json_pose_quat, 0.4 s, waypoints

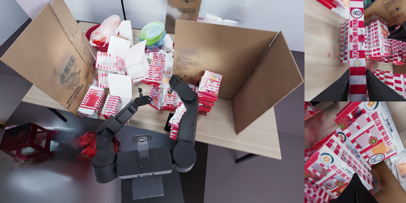R 613 -309 207, 2 -7 -100, 78 62 -3, 0. L 541 -72 231, 43 -69 -59, -21 -71 67, 26. Camera -158 -43 1390, 50 -3 -86, -11 -99 -2
{"right": {"position": [0.613, -0.309, 0.207], "rotation": [0.027, 0.434, 0.900, -0.027], "gripper": 0.000}, "left": {"position": [0.541, -0.072, 0.231], "rotation": [0.381, 0.891, -0.014, 0.247], "gripper": 0.026}}

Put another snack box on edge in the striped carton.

{"right": {"position": [0.632, -0.276, 0.143], "rotation": [0.117, 0.304, 0.941, -0.091]}, "left": {"position": [0.486, 0.016, 0.273], "rotation": [0.259, 0.920, -0.062, 0.287], "gripper": 0.015}}
